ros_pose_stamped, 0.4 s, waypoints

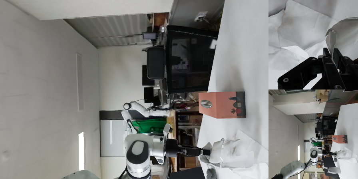R 513 2 183, -17 -4 -98, -68 -72 15, 12. Camera 97 -609 421, 82 57 8, 5 7 -100
pose: {position: {x: 0.5126, y: 0.0016, z: 0.1834}, orientation: {x: 0.925, y: -0.370, z: -0.072, w: 0.050}}
gripper: {position: 0.0115}

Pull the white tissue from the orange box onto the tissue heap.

pose: {position: {x: 0.5721, y: 0.0108, z: 0.1166}, orientation: {x: 0.924, y: -0.373, z: -0.069, w: 0.051}}
gripper: {position: 0.0005}
